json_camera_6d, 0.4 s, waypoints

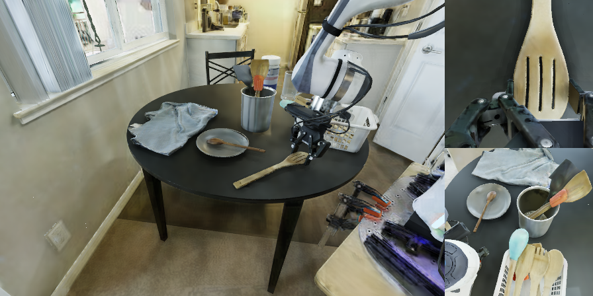R 271 35 745, -24 88 42, -48 -48 73, 59. Camera 462, 1 -83 -56
{"arm": {"position": [0.271, 0.035, 0.745], "rotation": [-0.841, 0.026, -0.540, -0.483, -0.483, 0.730], "gripper": 0.059}}

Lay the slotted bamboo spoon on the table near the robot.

{"arm": {"position": [0.268, 0.034, 0.747], "rotation": [-0.842, 0.021, -0.539, -0.480, -0.485, 0.731], "gripper": 0.019}}
